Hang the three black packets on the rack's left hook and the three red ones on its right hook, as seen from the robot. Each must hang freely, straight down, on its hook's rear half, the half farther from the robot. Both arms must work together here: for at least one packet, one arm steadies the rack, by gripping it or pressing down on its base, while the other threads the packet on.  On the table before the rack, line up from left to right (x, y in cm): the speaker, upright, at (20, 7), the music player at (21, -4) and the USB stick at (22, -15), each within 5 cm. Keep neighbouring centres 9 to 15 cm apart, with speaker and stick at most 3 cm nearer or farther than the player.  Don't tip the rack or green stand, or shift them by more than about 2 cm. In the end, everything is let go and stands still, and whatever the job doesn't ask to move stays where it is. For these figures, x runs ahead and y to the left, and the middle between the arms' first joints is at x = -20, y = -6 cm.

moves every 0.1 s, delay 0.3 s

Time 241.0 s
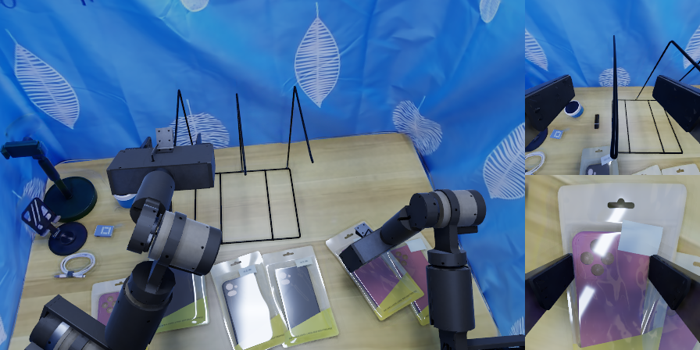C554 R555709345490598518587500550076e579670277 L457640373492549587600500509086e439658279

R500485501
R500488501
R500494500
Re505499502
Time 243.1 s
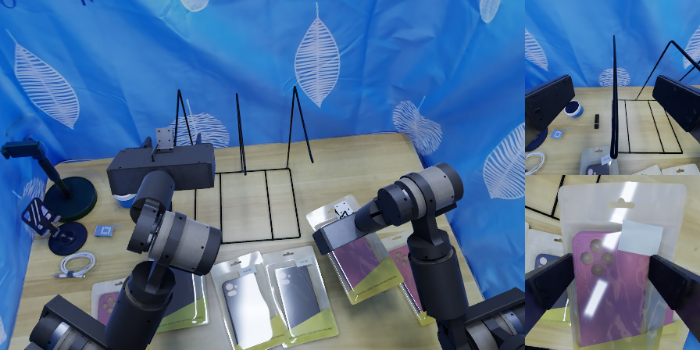C554 R540686348496593536591489540076e578660287 L457640373492549587600500509086e439658279

R474475497513505501490e497482510
R475476495514504501490e497481511
R477477494515504501490e498480510
R479480493515504502490e498479510
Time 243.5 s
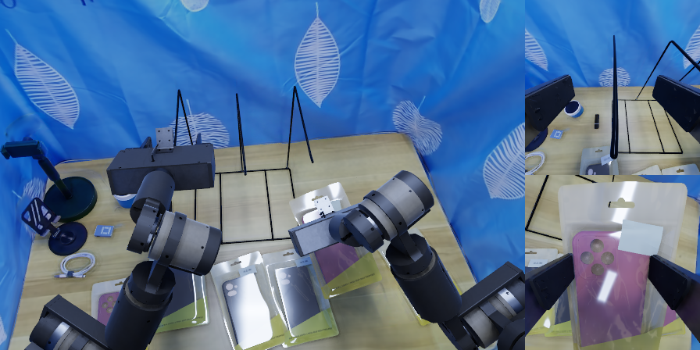C554 R529675348499585552594483530076e577653291 L457640373492549587600500509086e439658279

R482482493515504502490e498478510
R485484493516503502490e499477510
R488485494516502503490e500477509
R491487496516502504490e500477508
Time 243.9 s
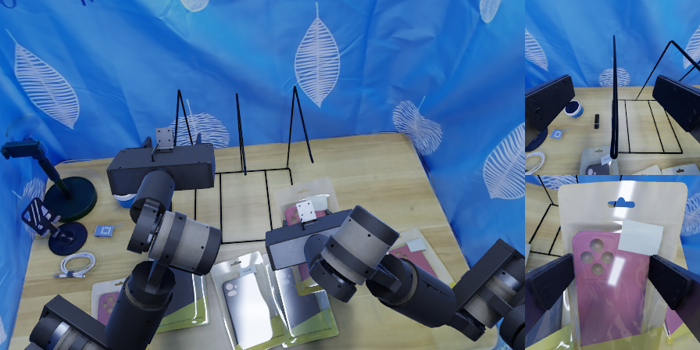C554 R519666345501572569596481518076e576645295 L457640373492549587600500509086e439658279

R494489497516502504490e499476508
R497490498515501504490e499476507
R500491500515500504490e500476506
R503492502514500504490e500476505
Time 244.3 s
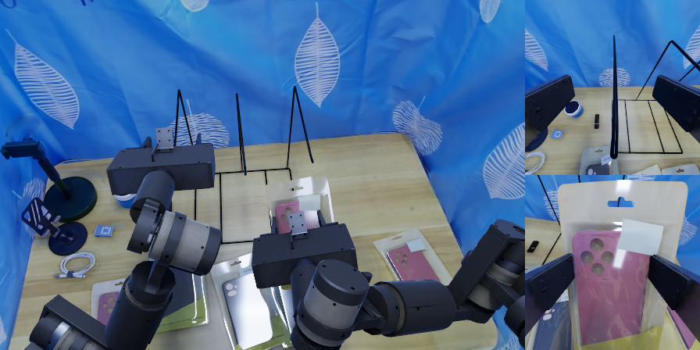C554 R515660342501554584598484509076e575635299 L457640373492549587600500509086e439658279

R505491504513500504490e500477504
R506491505513500504490e499478503
R508492506512499504490e499479503
R508491506511499503490e500479502
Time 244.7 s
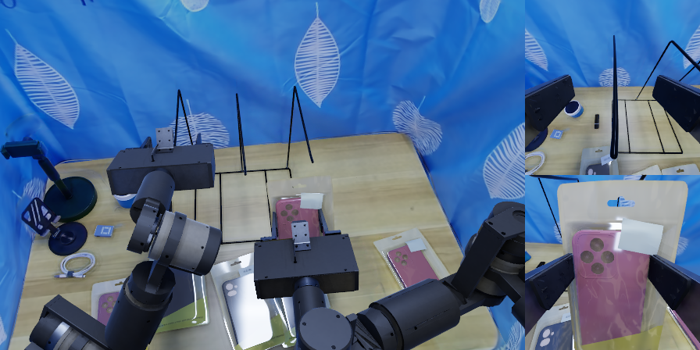C554 R515656343499534594599490505076e575625301 L457640373492549587600500509086e439658279

R509491507510499503490e499481501
R509492507509498503490e500483501
R509492507508499502490e500485501
R507493506506499502490e499488500
